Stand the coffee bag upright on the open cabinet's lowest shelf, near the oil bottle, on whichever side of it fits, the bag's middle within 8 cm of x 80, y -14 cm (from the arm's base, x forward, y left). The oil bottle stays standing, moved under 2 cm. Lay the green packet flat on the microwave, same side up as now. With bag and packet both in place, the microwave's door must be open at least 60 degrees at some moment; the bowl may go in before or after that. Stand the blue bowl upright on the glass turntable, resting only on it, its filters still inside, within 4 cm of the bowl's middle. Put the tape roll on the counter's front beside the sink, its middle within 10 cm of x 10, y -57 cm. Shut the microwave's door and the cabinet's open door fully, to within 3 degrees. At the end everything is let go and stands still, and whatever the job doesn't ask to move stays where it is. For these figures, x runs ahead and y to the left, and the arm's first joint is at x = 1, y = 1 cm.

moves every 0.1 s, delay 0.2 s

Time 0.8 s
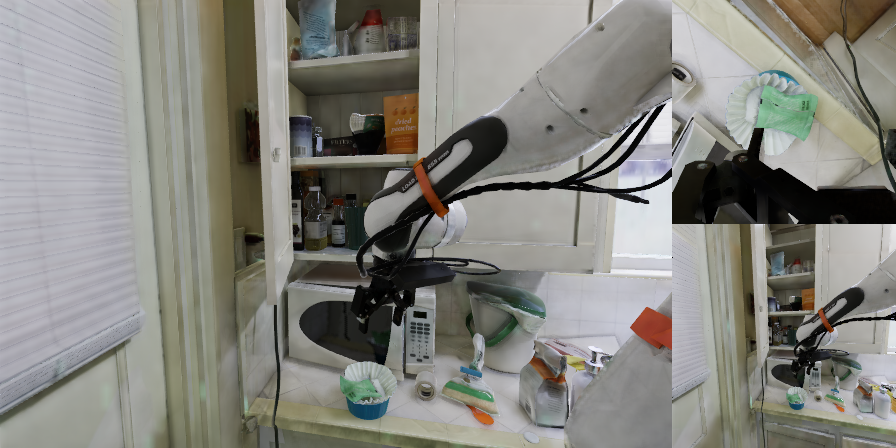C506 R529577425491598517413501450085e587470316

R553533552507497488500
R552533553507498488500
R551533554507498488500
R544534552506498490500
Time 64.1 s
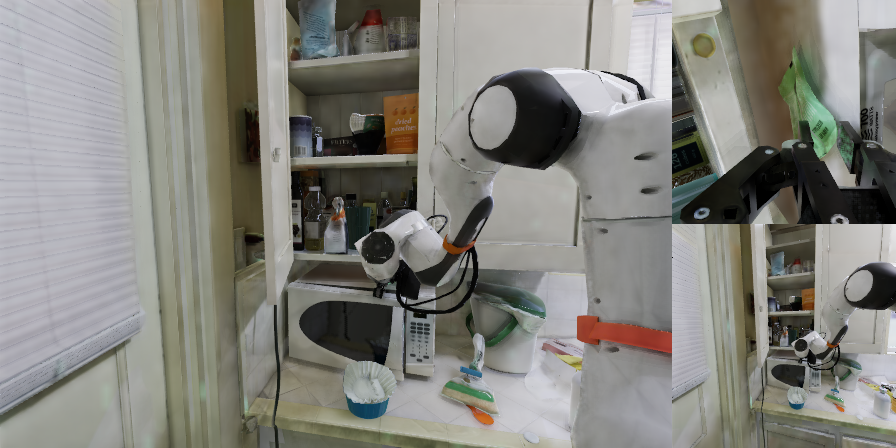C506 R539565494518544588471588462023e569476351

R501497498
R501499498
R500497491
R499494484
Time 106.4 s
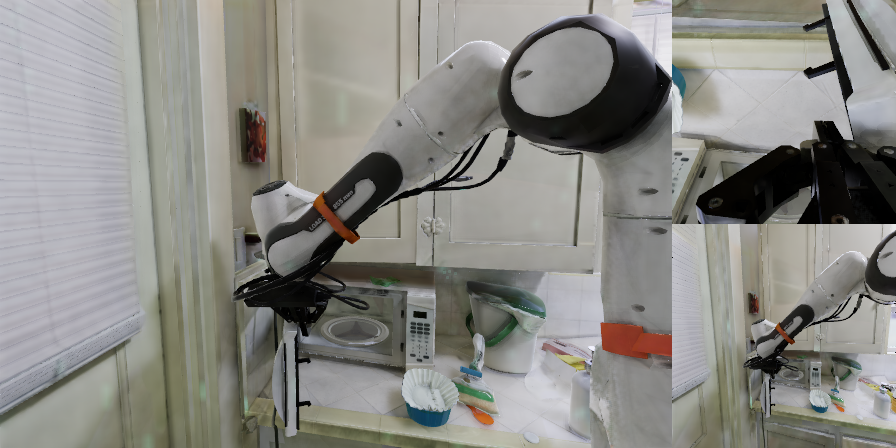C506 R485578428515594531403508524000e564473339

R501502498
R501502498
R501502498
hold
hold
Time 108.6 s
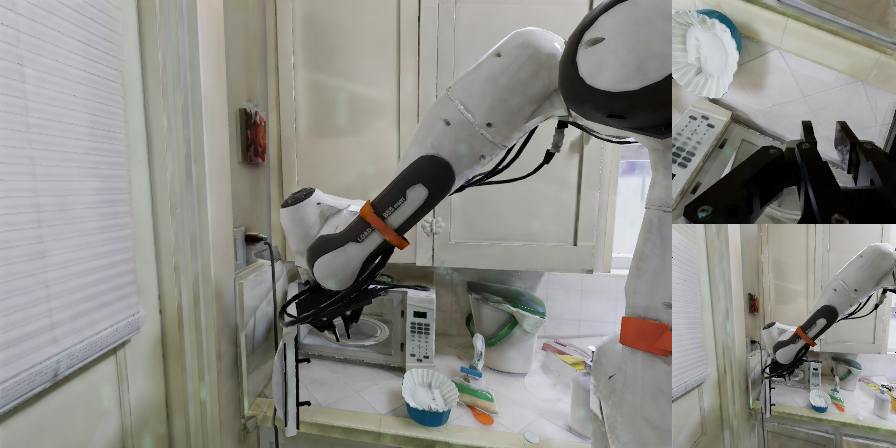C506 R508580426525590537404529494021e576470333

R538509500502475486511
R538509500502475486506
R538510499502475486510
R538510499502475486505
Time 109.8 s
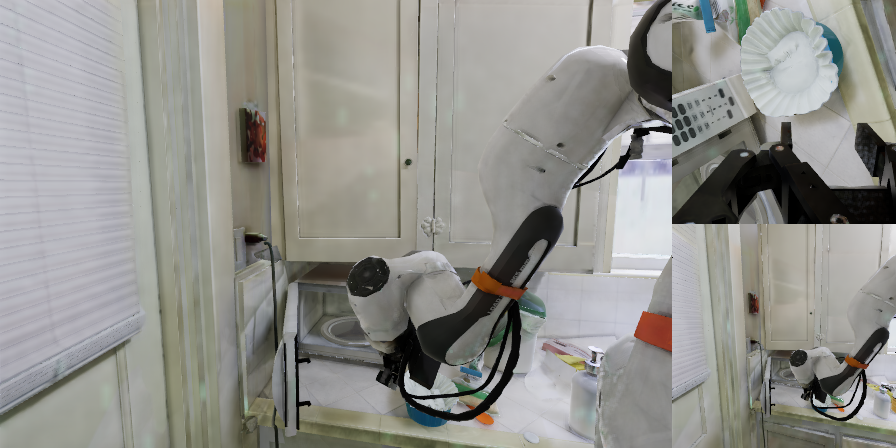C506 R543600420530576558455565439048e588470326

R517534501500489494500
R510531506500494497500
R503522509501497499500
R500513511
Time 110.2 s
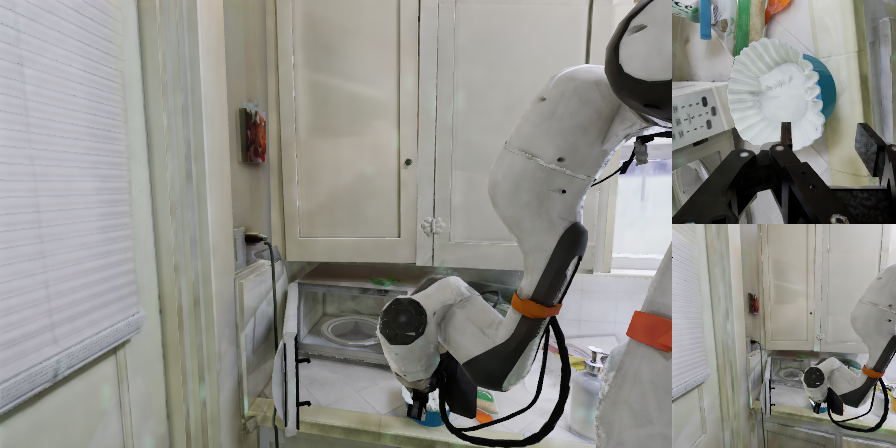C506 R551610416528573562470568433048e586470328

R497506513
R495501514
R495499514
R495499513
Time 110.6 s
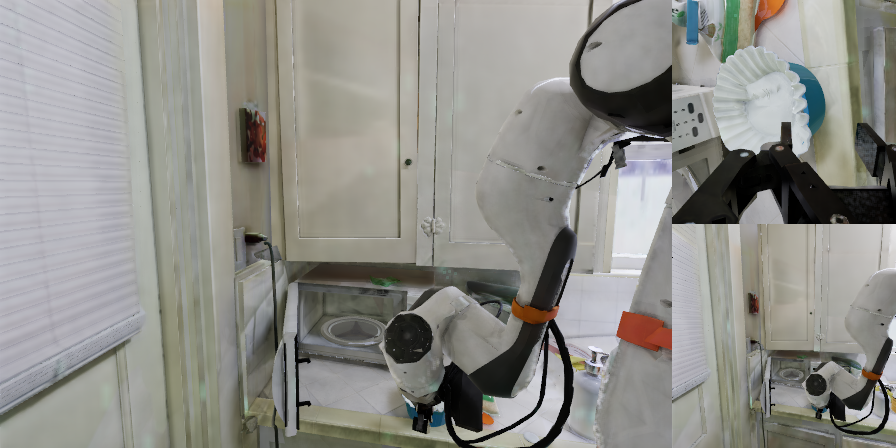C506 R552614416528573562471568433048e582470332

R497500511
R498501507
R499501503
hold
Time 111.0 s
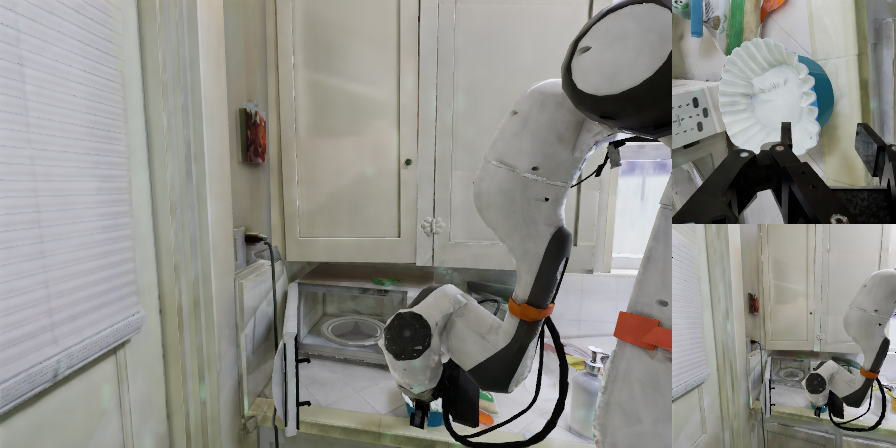C506 R551613418527573563471568433048e581470333

hold
hold
hold
hold
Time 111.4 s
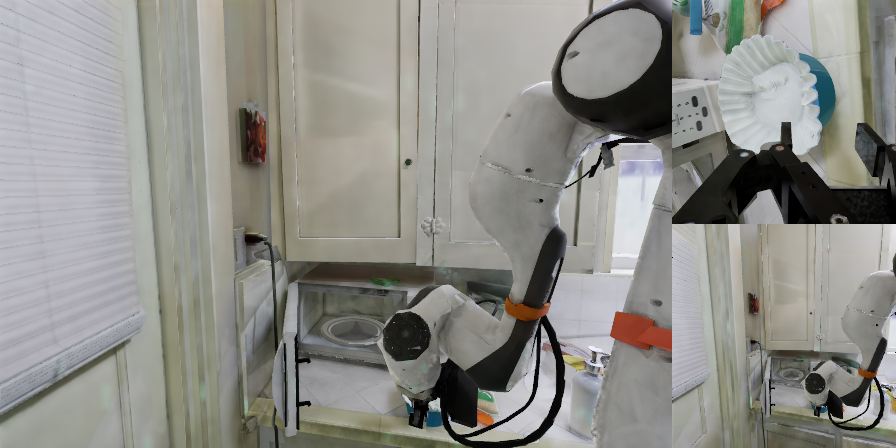C506 R551614419527573563471568433048e580470334

hold
R502507505
R504514510
R506522515
R507528518499500499500
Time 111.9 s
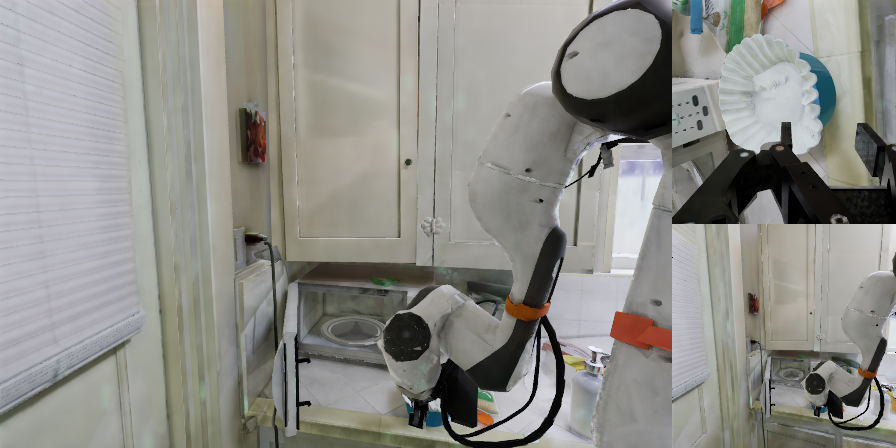C506 R551614420527572564471569434048e579470335

R506528518
R505526518
R504523516
R505520515
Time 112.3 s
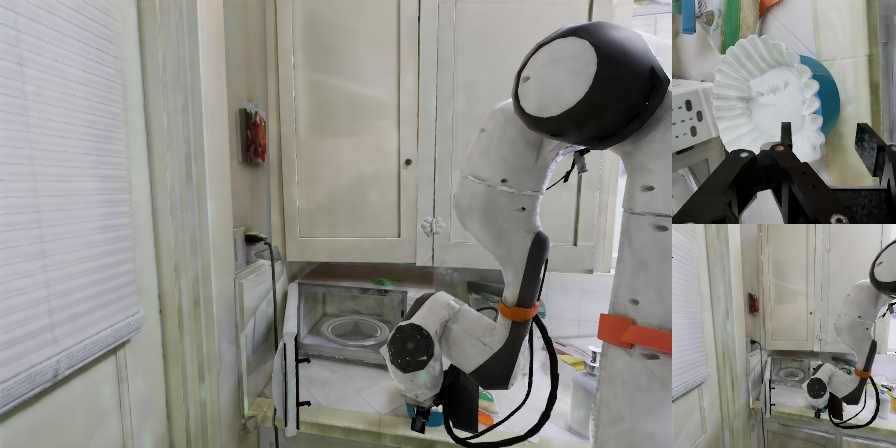C506 R553620424527572564472569434048e573472341

R505518514
R506517514
R504512510499501500460
R503508507499501500460
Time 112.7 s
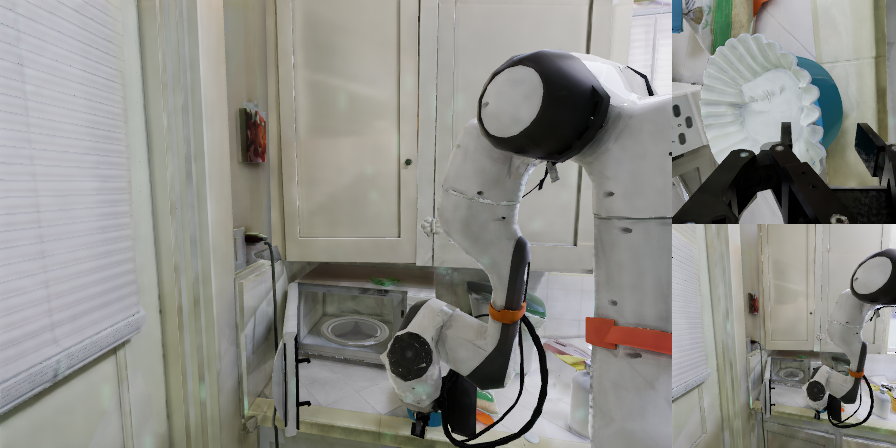C506 R554625427527572564472569433048e568474347

R501505505499500500460
R501502504499500500464
R501502503499500500474
R502502502499500500481
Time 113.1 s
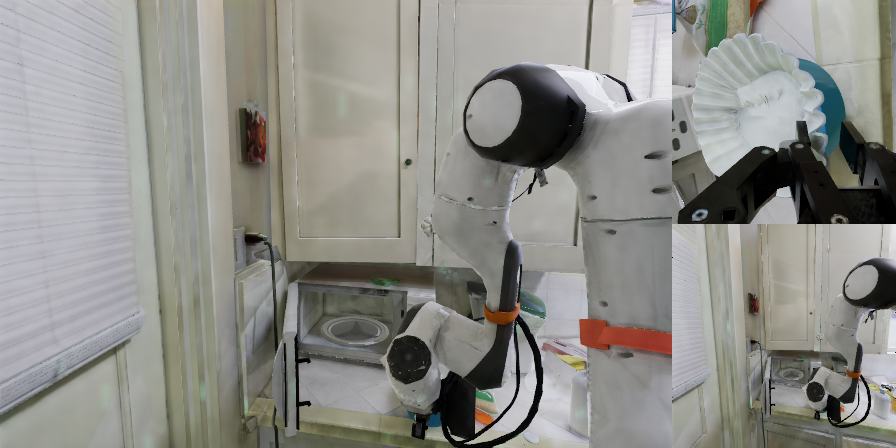C506 R554627428527573563472569433022e566476350

R501501501500500499482
R501501500500500499482
hold
hold
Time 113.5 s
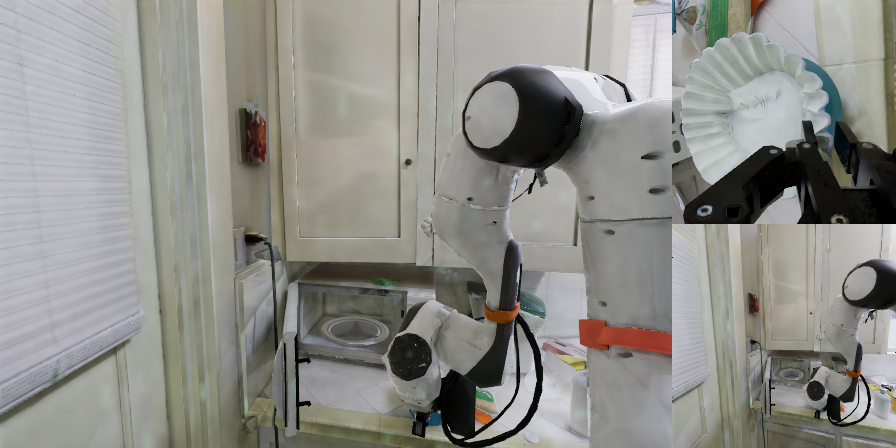C506 R555627429527573563471568433018e566476350

hold
R499501498
R499493498
R499486498
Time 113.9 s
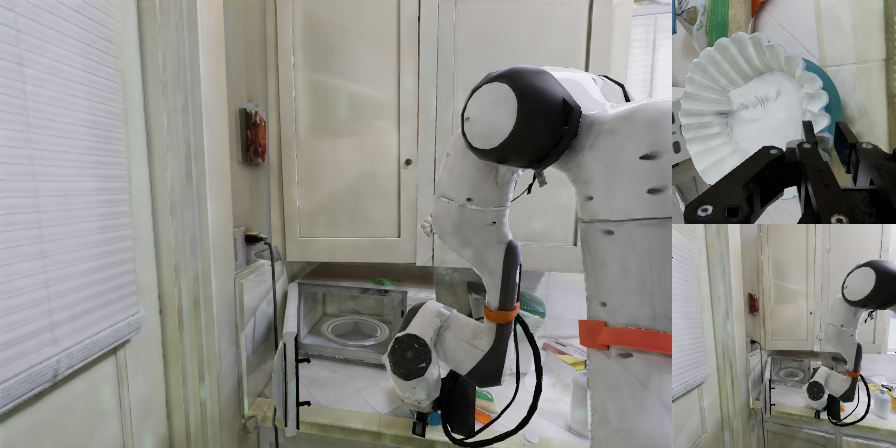C506 R555627429527573563471568433018e566476350

R499478496
R499470495499500501490
R499462490498501502490
R500458484497501503490
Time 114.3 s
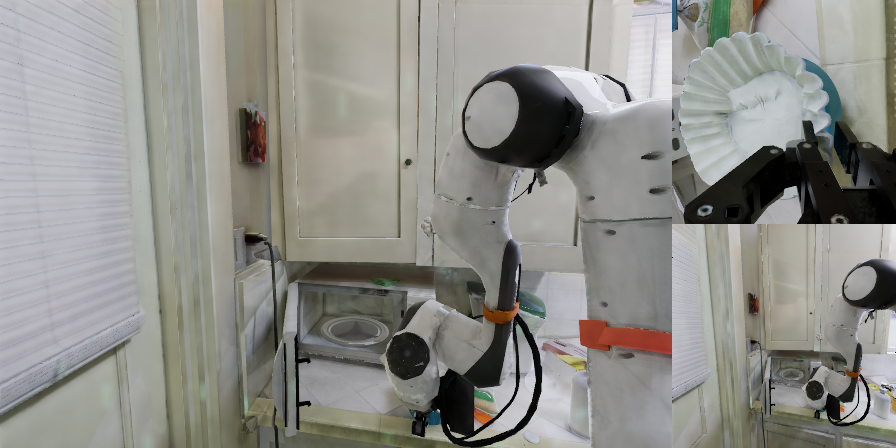C506 R554626429528573562473568432018e566475349

R500459481497501503490
R501462480497501503490
R503471483498501503490
R504480487
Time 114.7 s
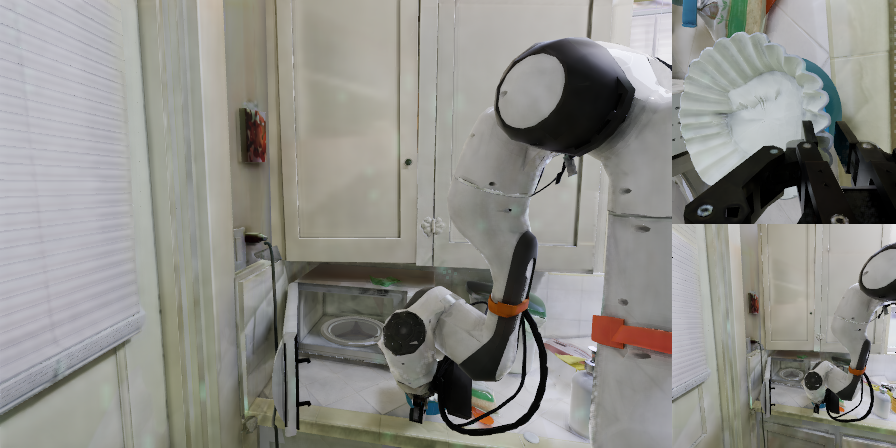C506 R552618428527575560472566430018e573472343

R505486490
R505490492
R505492494
R505492495
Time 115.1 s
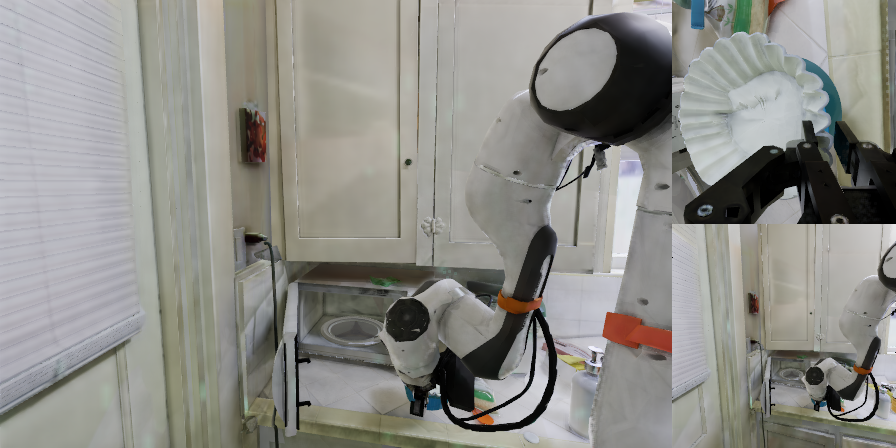C506 R552614425526576559471565429017e579471337

R505492496
R504493498
R504495499
R502497500
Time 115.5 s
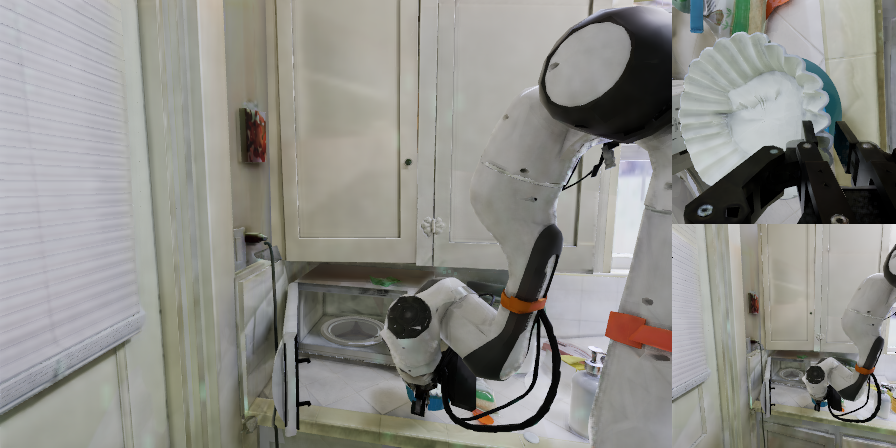C506 R553613424526577559470564429017e580470335

hold
hold
R499502501
R499502501
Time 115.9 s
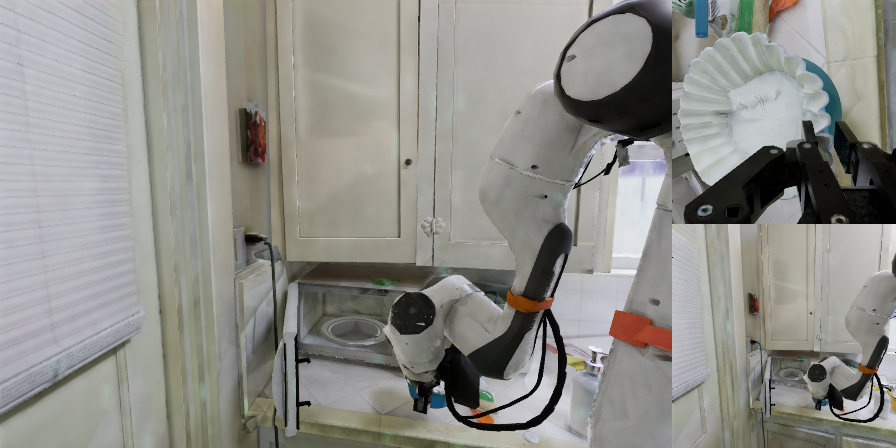C506 R553612424525577559469564429017e582470334

R499502501
R499502501
R499502501
R499502501
R500502502
R499501502
R499500502
R499499503
R499499503
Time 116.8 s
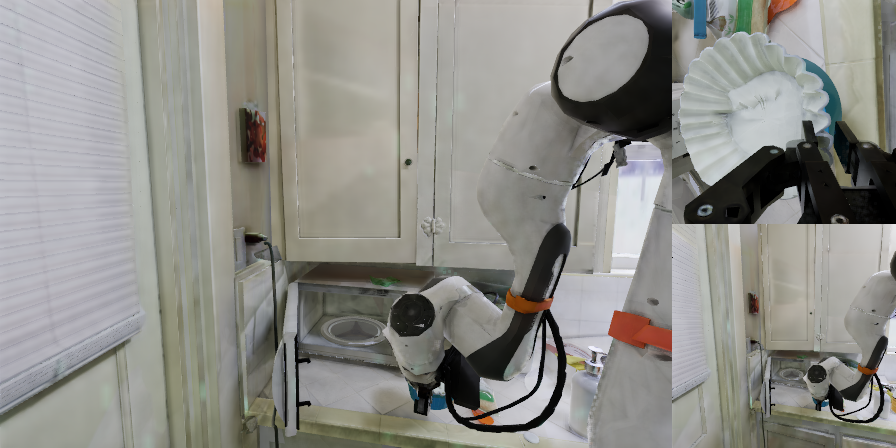C506 R554613423526577558470564429017e582470334

R499499503
R499500502
hold
hold
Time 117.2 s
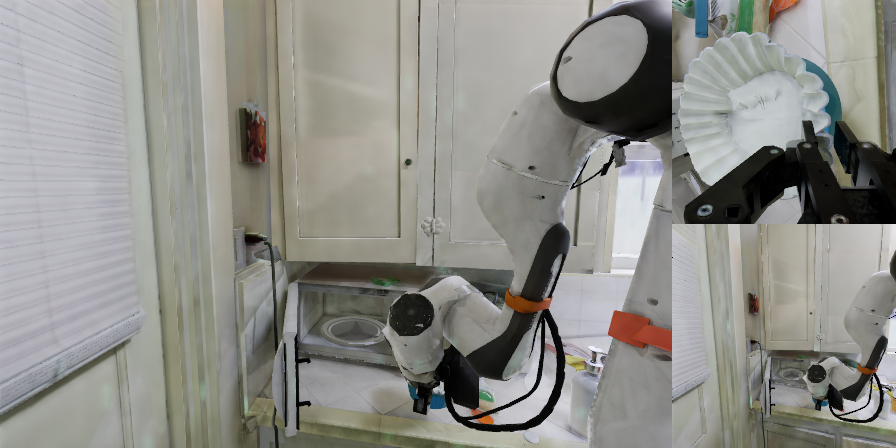C506 R553612424526577559470564429017e582470334

hold
hold
hold
hold
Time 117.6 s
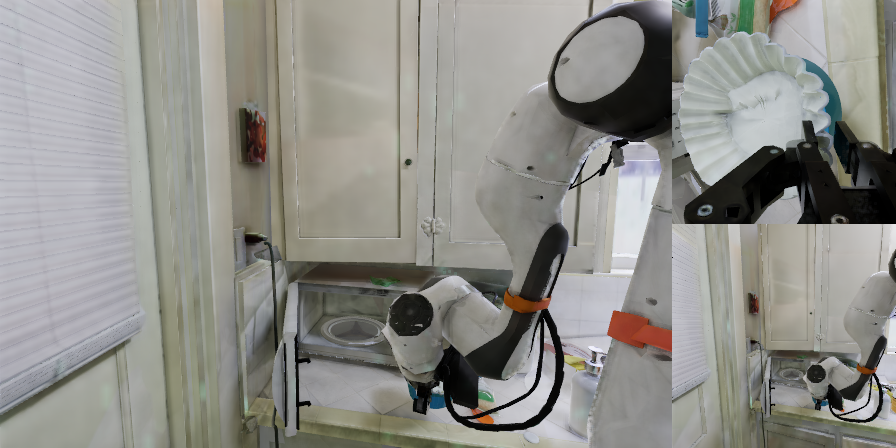C506 R553612424526577559470564430017e581470334

R490498505501498500490
R481496511501496500490
R468493519502494499490
R459492525502493499490
R449492531502492499490
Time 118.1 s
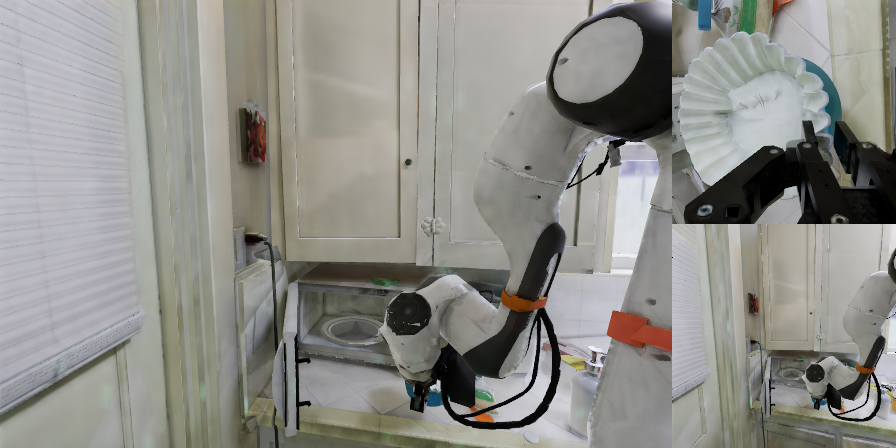C506 R551611426525576560471565430017e580470335

R443492536502490498490
R438492539502489497490
R436492542502489497490
R438495547502490497490
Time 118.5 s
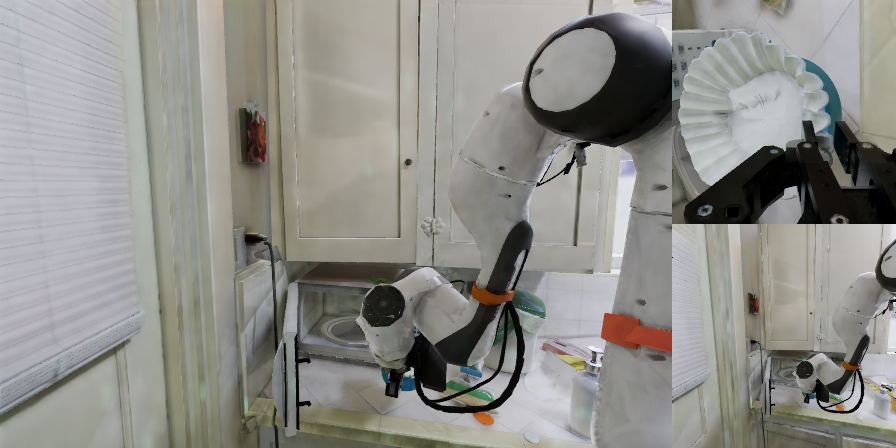C506 R535607436520573565476568431017e573472340

R442498553502490497490
R453504560502492497490
R462510566503494497490
R474513566502496498490
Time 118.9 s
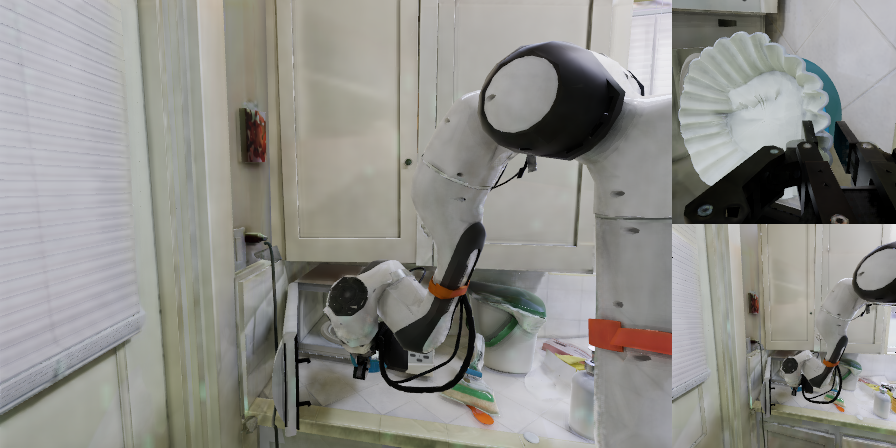C506 R517603449515570570483572432017e564476347

R482515566501497498490
R491514565500497498490
R497511564500498498490
R500509560
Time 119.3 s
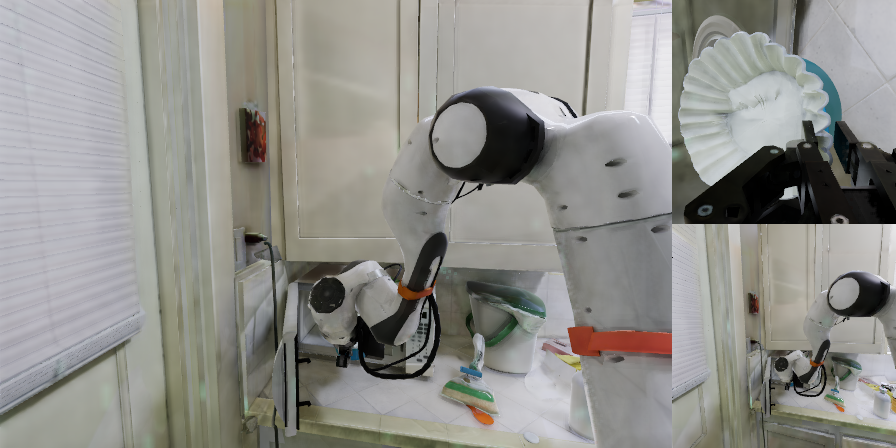C506 R510605464515567573485574435017e555481355

R501507557
R502506550500498499490
R503505545
R504504541
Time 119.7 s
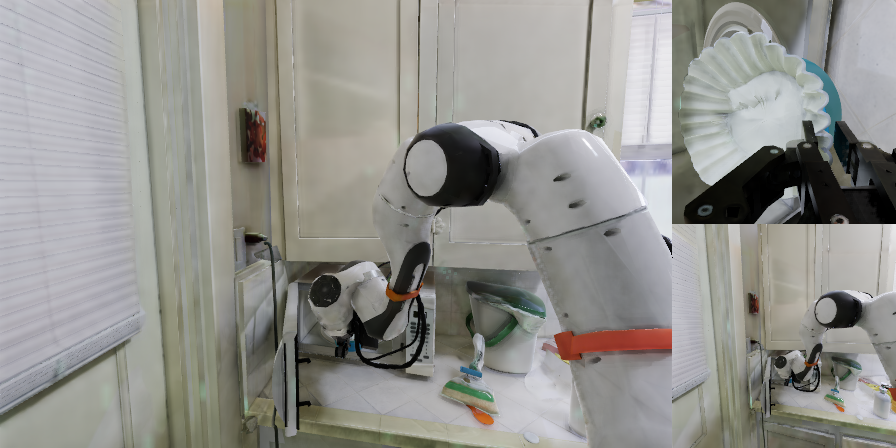C506 R510608481516566573485575435017e550489365

R504503539
R505502539
R506502539
R506502539
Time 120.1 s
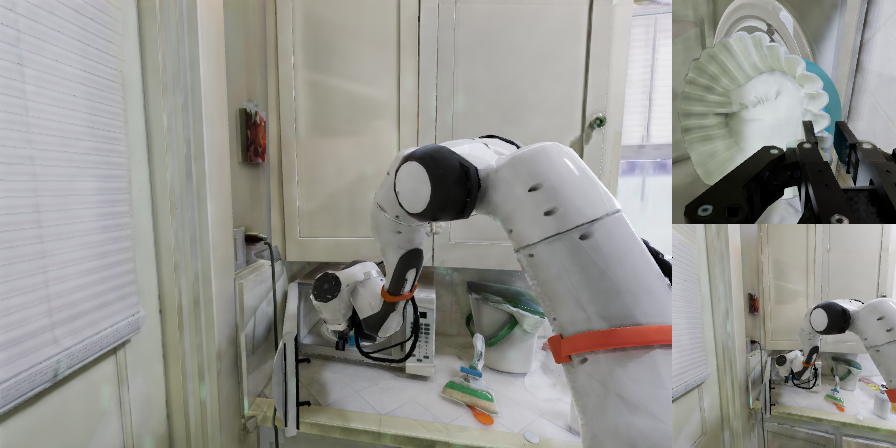C506 R511608491517566573485575436017e549494370

R506503539
R506503538
R505503537
R504505531498497500490
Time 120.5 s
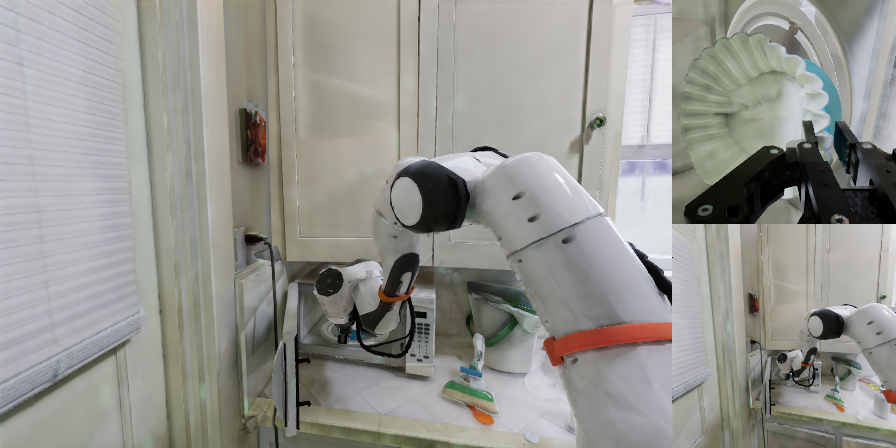C506 R512608500517566573485575436017e549498374

R502507525497497500490
R501509517497497500490
R500510512496497500490
R500507508497497500490
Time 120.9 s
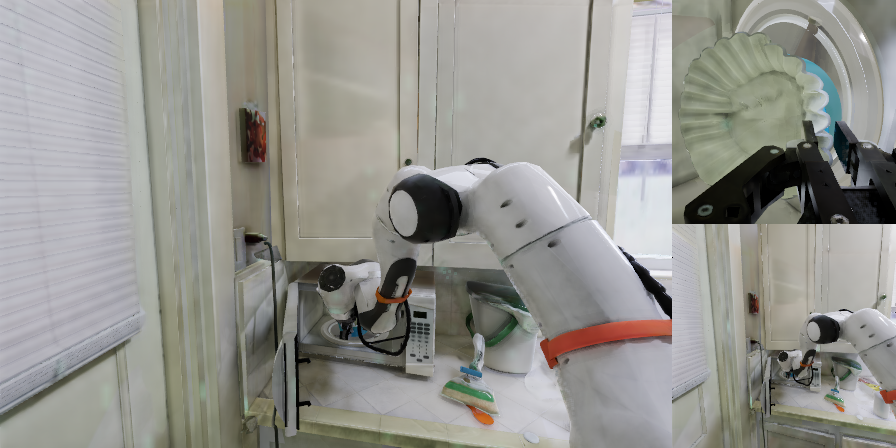C506 R514610507517567572485574435017e549502379

R501504507498497500490
R502501507
R502500506
R502500506
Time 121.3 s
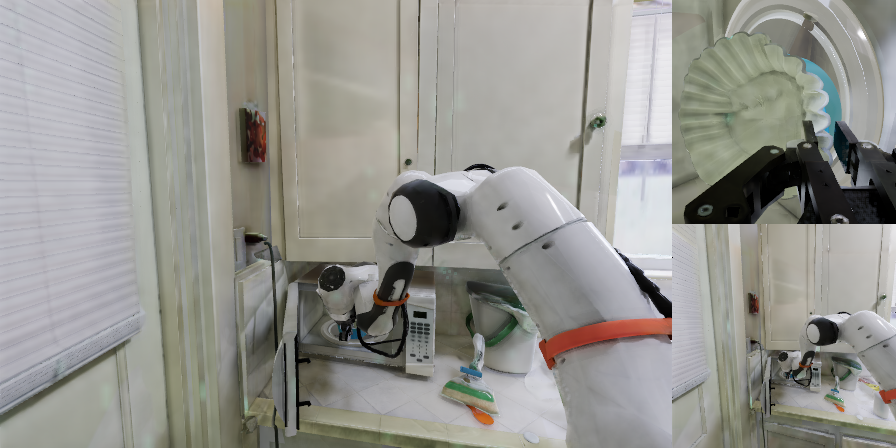C506 R513612508516569571484573433017e549504380

R502500505
R502500505
R502500503
hold
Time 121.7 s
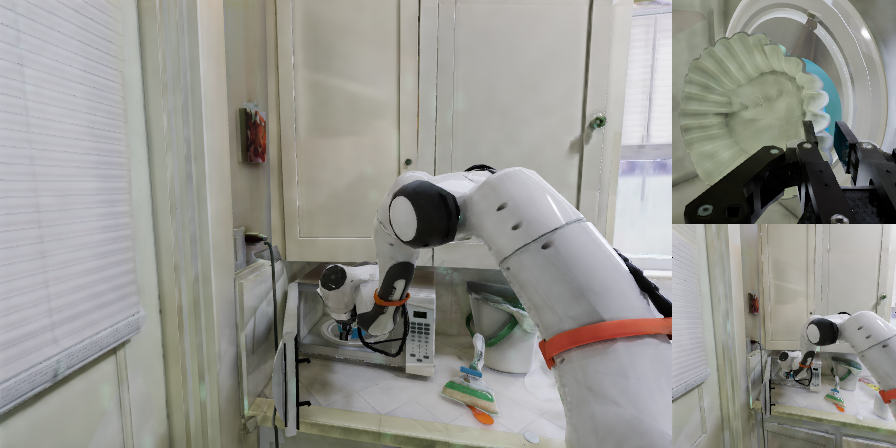C506 R513612509515569571485572433017e550504381

hold
hold
hold
hold
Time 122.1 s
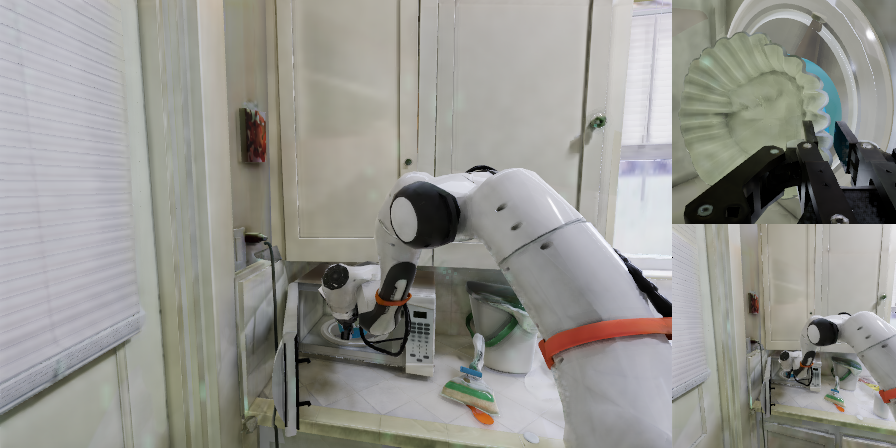C506 R514612509514569571486572432017e550504381

hold
hold
R501500500500501499540
R501500500500501499540
R501500500500501499540
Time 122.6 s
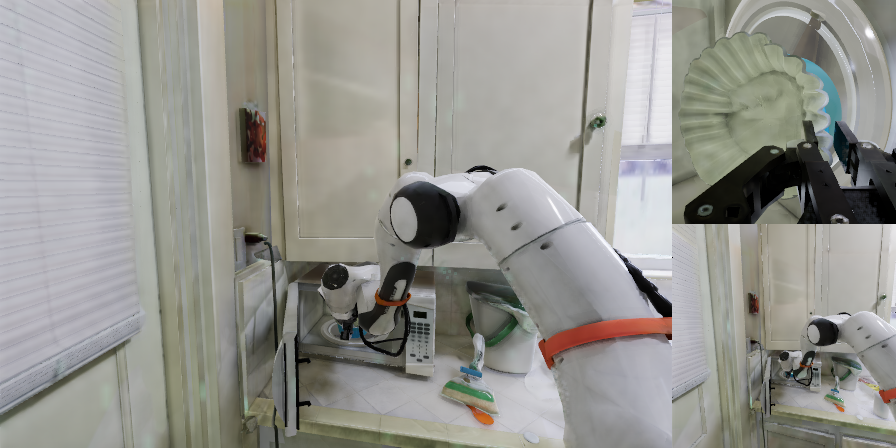C506 R513612509514569571486572432017e550504381

R501501499500501499538
R502501499500501499529
R502501499500501499520
R501501499500500499511
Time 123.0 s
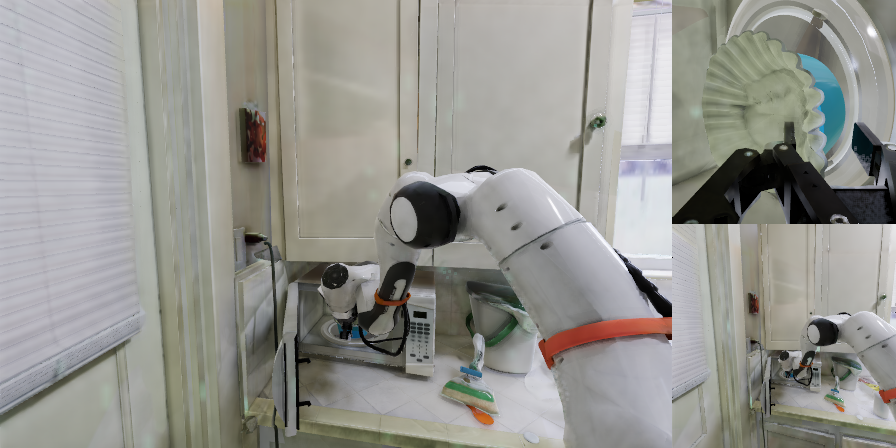C506 R513612510514569571486572432053e550504381

hold
hold
hold
hold
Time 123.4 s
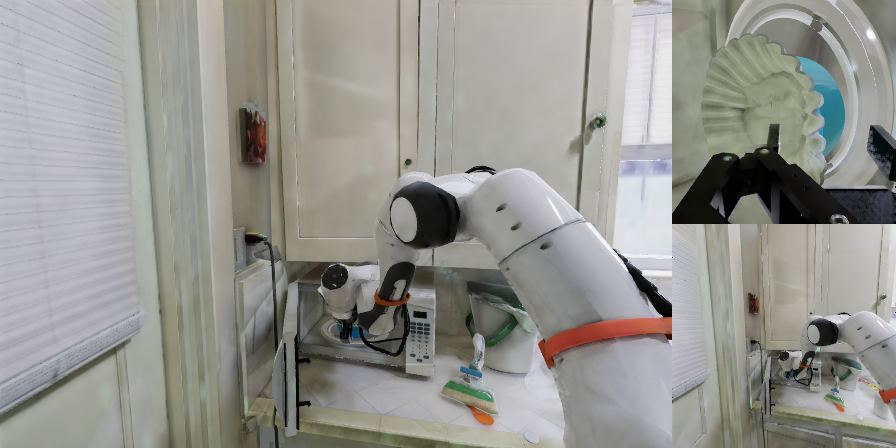C506 R514612510515569571486572432064e550504381

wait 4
R500497495504500499500
R499494491507500499500
R498492487510501498500
R499492482510501499500
R500492475508501499500
R501491470505500500500
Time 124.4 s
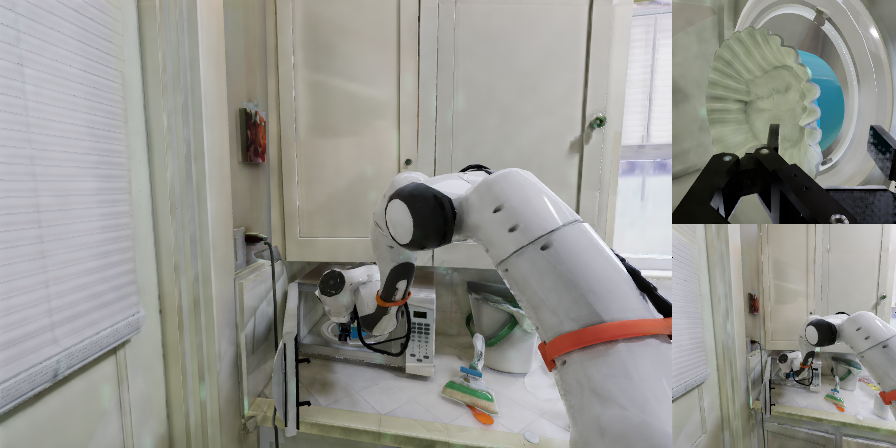C506 R512611508516563576489577438064e547504379

R502490462
R503490456
R504490453501499502500
R504490452
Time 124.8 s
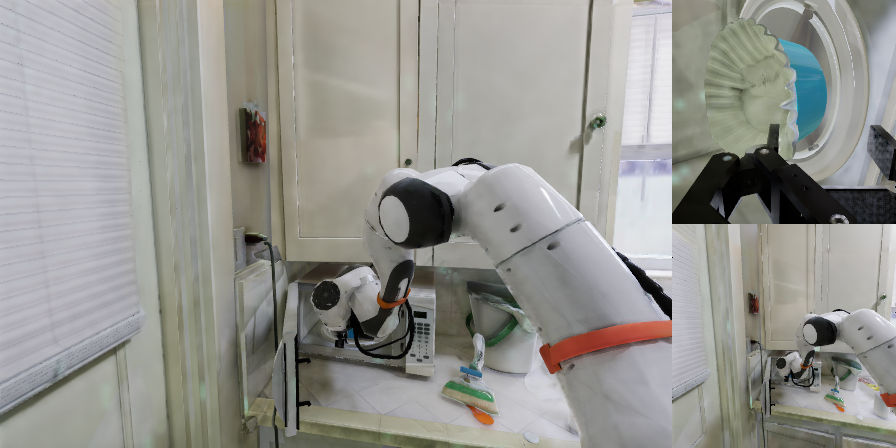C506 R509611501516560578491580441064e545501375

R505491456
R506491461
R507492472
R507493481
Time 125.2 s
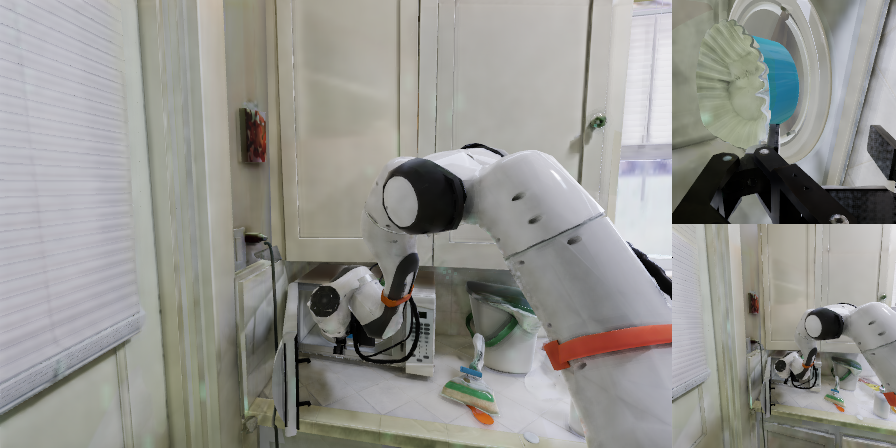C506 R508610490515560579491580441064e545496370

R508494488
R507495491
R506495492
R505495493
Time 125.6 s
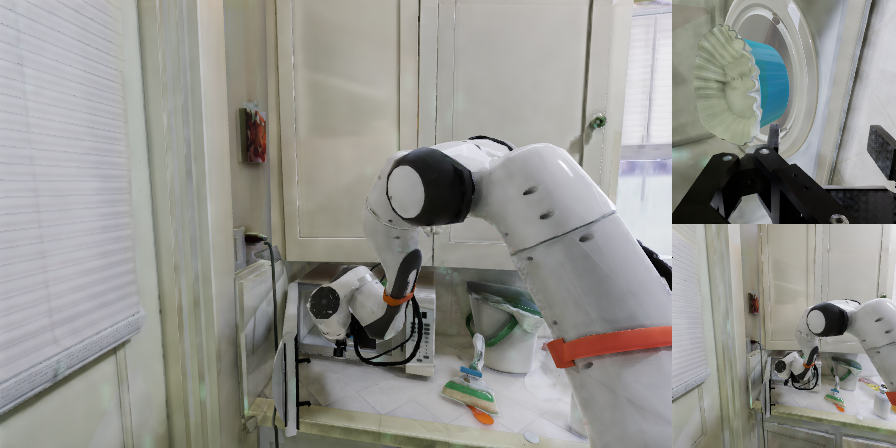C506 R509609488515560579491580441064e546493367

R505495494
R503496495
R501498497
hold
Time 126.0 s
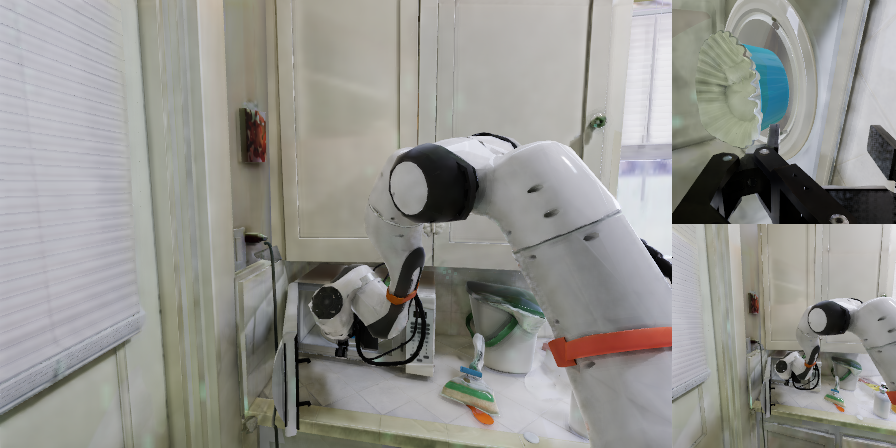C506 R510609486515560579490580441064e547492367

hold
R499501501
R499501502
R500501502
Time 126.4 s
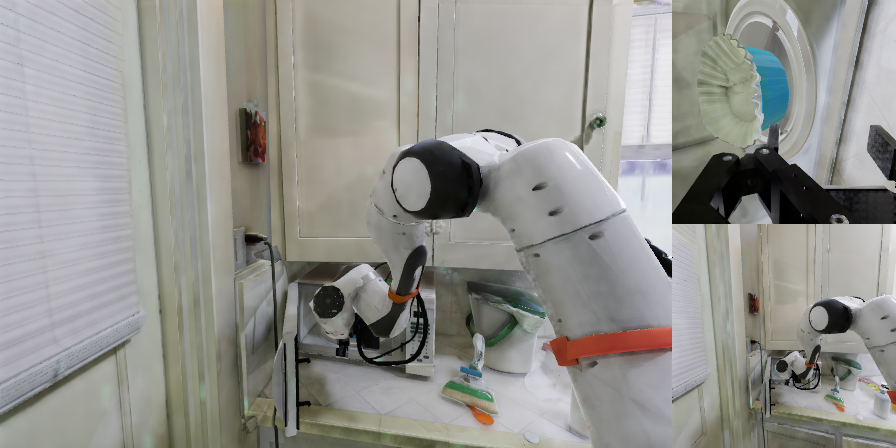C506 R510608485515560579489580441064e547491366

R499501502
R499501502
R499501501
R499501501
R499501501
R499501501
R499501501
R499501501
R499501501
R499501501
R499501501
R499494494499501501495
R499487486498503501495
R500475475497505503487
R502465464496508504492
R507454451495510504483
R510448441494512504490
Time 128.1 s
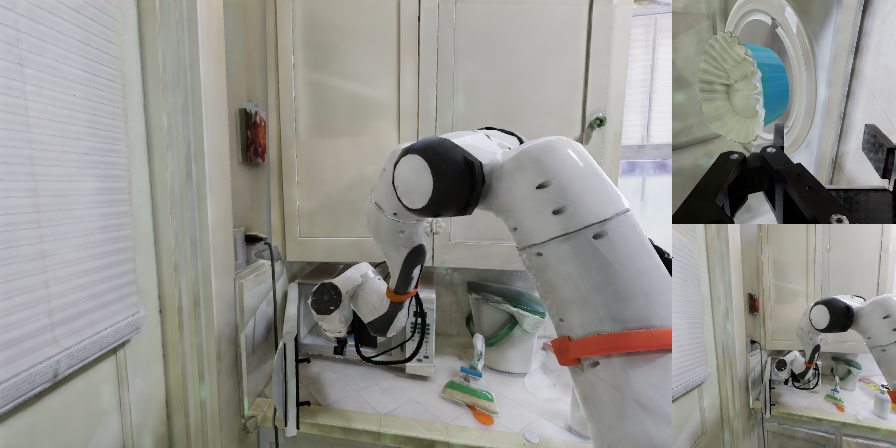C506 R509605484515561578486579441054e548489364

R512444434492513504480
R513443429492513504489
R514458444493509502479
R515460443493509503489
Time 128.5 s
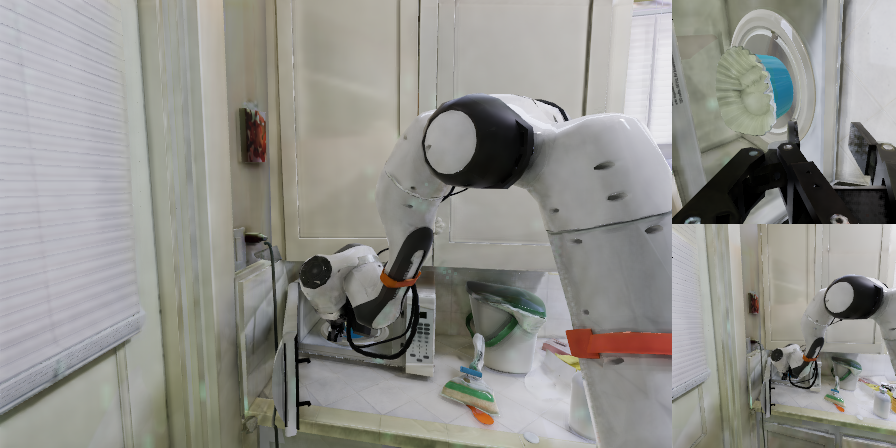C506 R508592472519565574475576440034e555481354

R516460442492511503490
R511456437492512504489
R504450432492512504490
R494457435493509503485
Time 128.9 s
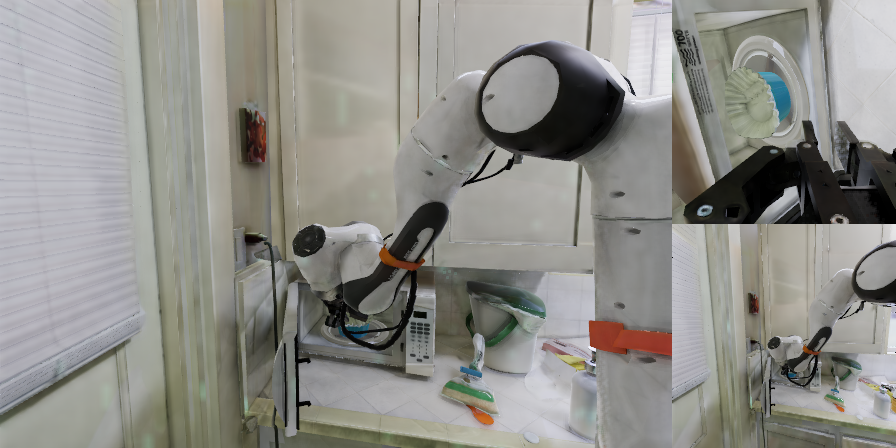C506 R509577457524570567463571440017e567473342

R488466442493507502494
R484476449494506502494
R477487458495504500500
R471492465496503500500
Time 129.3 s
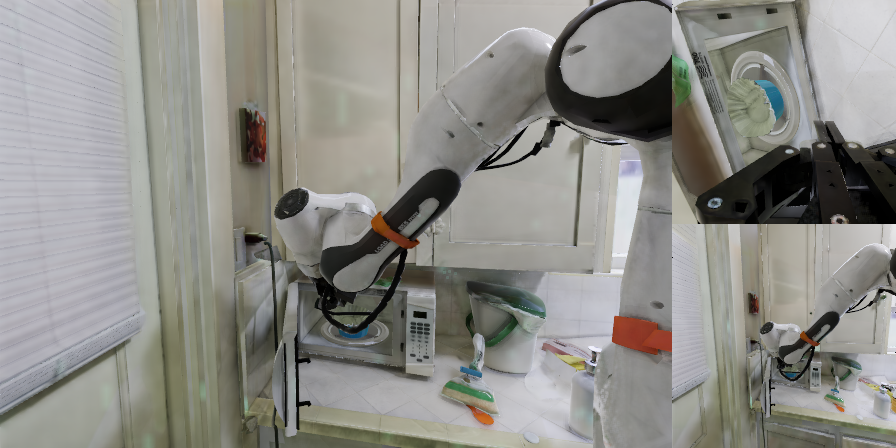C506 R504565442526574563455567440001e573471333

R464494470496503499500
R460497474497503499499
R456499477497503499499
R454501479498503499499
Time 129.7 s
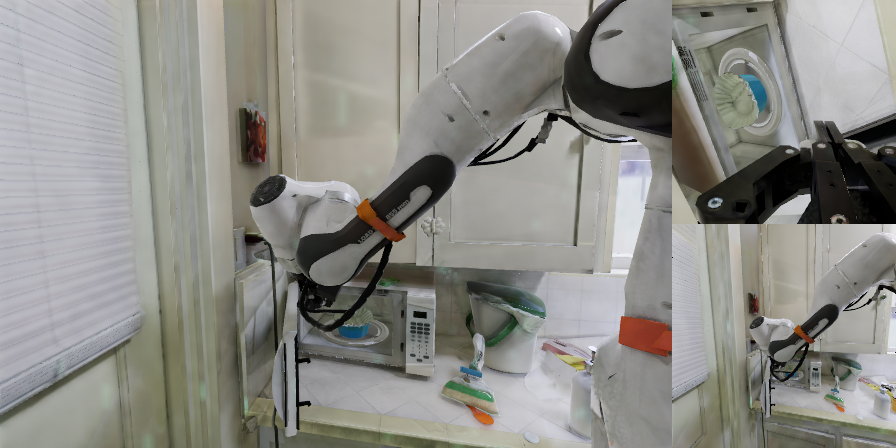C506 R494562433525575561454565439001e572471332

R467503485497504499499
R466504486497504498499
R464504486497504498499
R460504484497503499499
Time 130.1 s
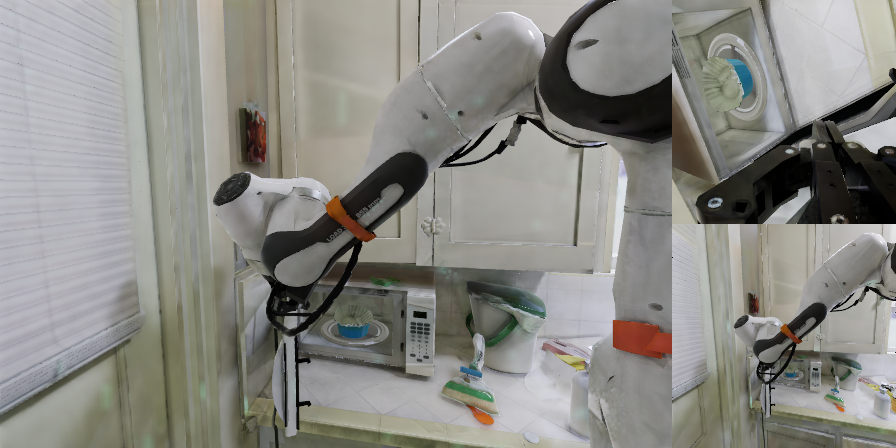C506 R483562428526575561454565439001e565472334

R456510484498503499499
R455516485497503499499
R467515489497503498499
R480522493497503498499
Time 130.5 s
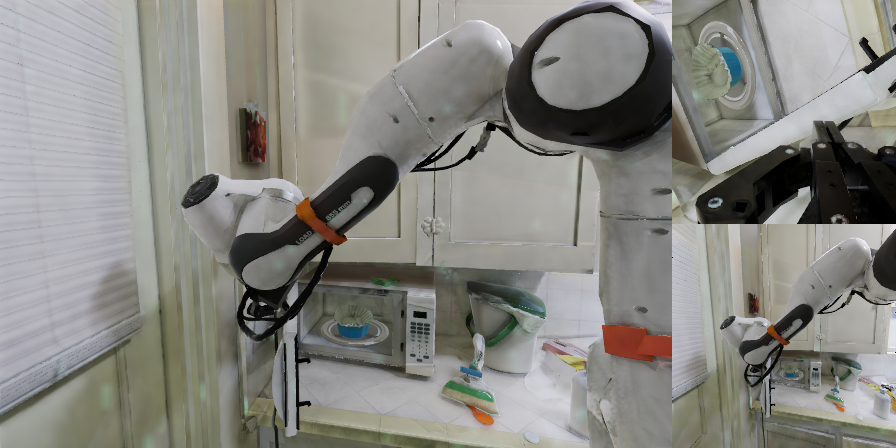C506 R472563425525575561454565440001e559474336

R491528496497503498499
R500529497497503499499
R504528497498503499499
R510518499
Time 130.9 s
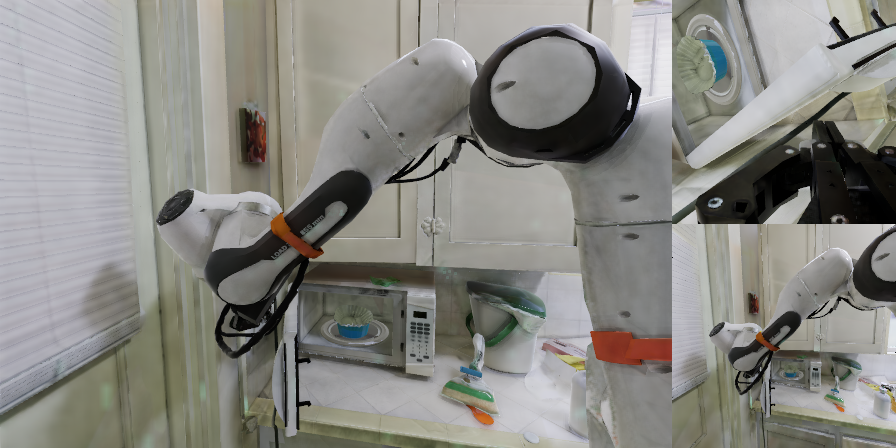C506 R466571423527575560454565440001e552477339

R516511500
R522504501
R526501501500499501499
R532499501
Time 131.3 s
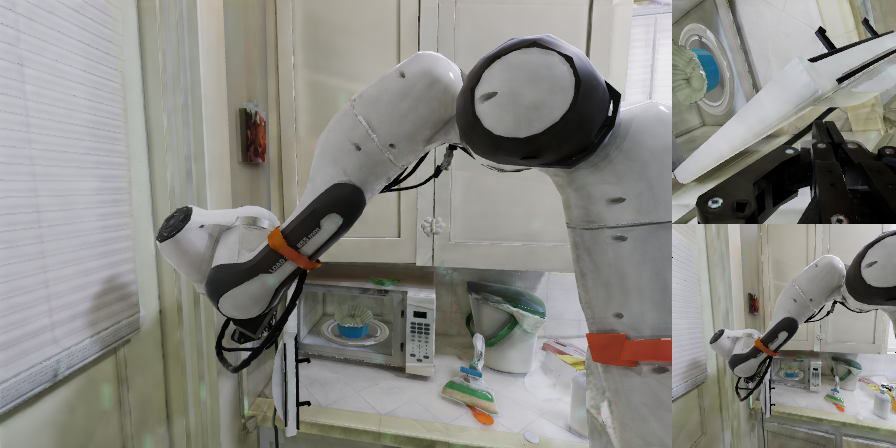C506 R468576424529575559454565440001e551478339

R537497499
R544497499500498500499
R549497500501498500499
R554497503501497500499
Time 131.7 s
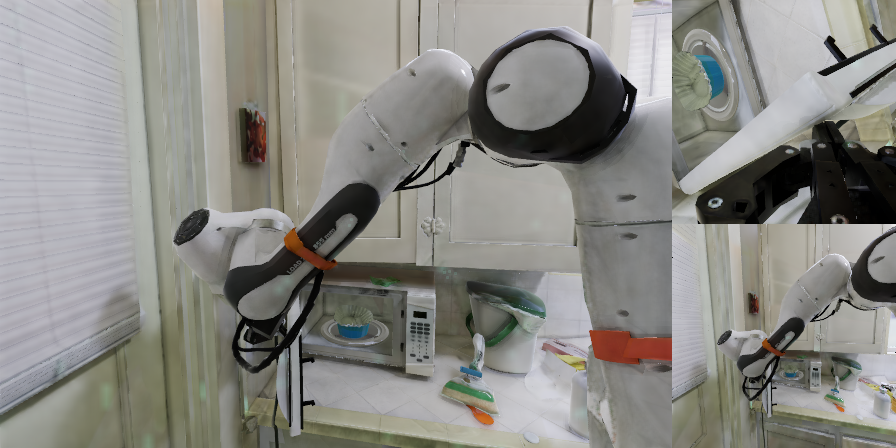C506 R474576425529575560454566440001e554476339

R557497504501497500499
R559497507501497500499
R559497508501496500499
R548498505500496500499
